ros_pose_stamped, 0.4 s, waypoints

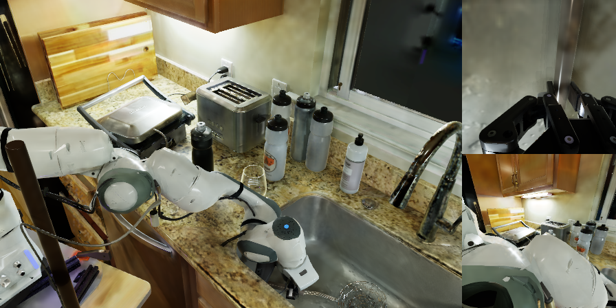R 402 -657 -209, 22 -10 -97, 96 17 21, 20. Camera -360 -796 830, 74 35 -57, 43 -90 0
pose: {position: {x: 0.4018, y: -0.6570, z: -0.2092}, orientation: {x: 0.644, y: 0.755, z: 0.036, w: 0.117}}
gripper: {position: 0.0203}

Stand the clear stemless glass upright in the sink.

pose: {position: {x: 0.4029, y: -0.6569, z: -0.1984}, orientation: {x: 0.641, y: 0.758, z: 0.035, w: 0.116}}
gripper: {position: 0.0792}
